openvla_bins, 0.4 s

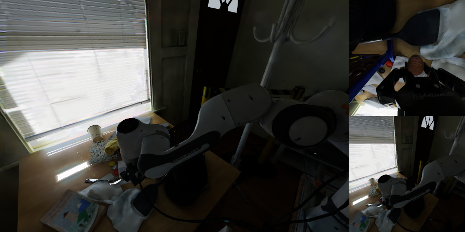R -174 284 667, -8 75 66, -72 41 -55, 52. Camera 662, 3 -85 -53

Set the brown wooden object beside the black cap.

128 128 128 128 129 127 35
